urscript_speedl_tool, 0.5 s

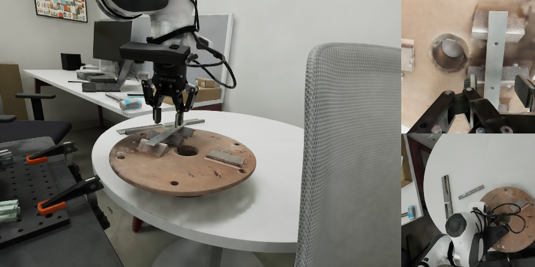R -66 164 520, -1 100 1, -95 -1 32, 47. Camera 298, 3 34 94, 100 -9 0

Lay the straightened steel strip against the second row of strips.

speedl(in_tool([0.001, -0.001, 0.026, 0.00, 0.00, 0.00]), a=5)
rq_move(114)
